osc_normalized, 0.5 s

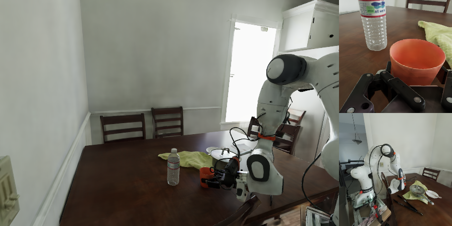R 504 -169 49, 96 8 -26, 8 -100 0, 71. Camera 167 573 556, 61 -77 -21, -78 -63 3

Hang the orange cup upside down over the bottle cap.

[0.000, 0.001, 0.105, -0.006, -0.003, 0.004, 0.28]
